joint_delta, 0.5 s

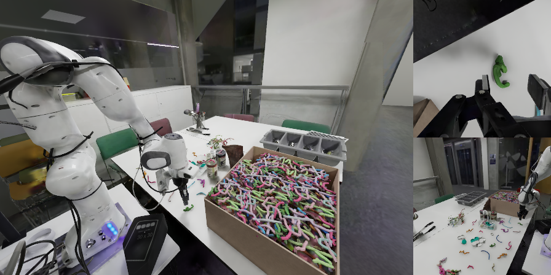R joints -17 -2 -16 -165 1 163 -8, 296 -190 80, 0 0 -100, 42 91 0, 48. Camera 6 -647 641, 66 63 -41, 66 -74 -7

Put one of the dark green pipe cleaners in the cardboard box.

R508521500517507504508499
